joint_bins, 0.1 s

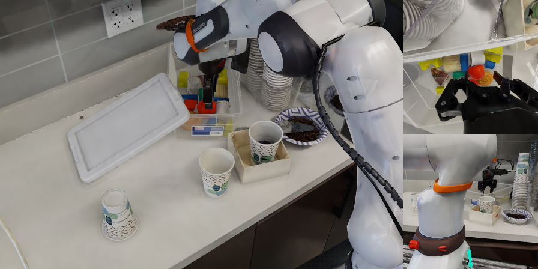R joints 7 39 -12 -99 11 136 -61, 663 -26 76, -2 0 -100, -78 63 1, 74. Camera -212 526 1021, 59 -35 -73, -51 -86 0

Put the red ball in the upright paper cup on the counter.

128 129 128 128 128 129 128 213
